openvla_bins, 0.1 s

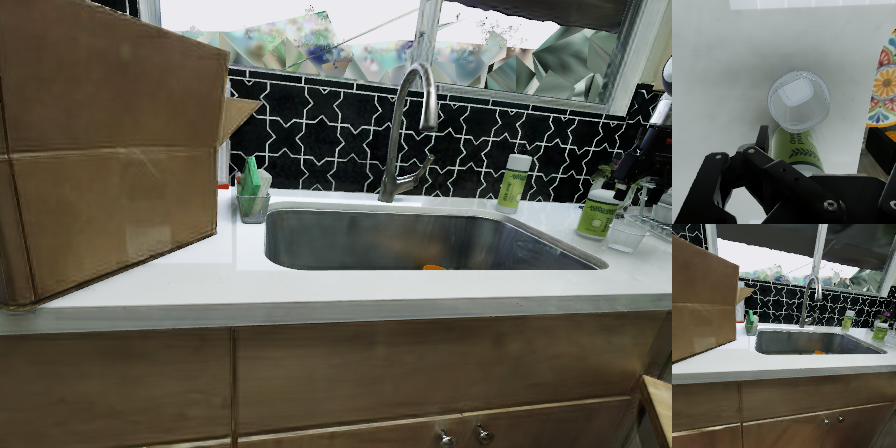R 687 -50 745, -13 91 40, -98 -7 -17, 88. Camera 489, 10 -94 -32

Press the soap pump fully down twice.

129 111 134 125 129 127 255
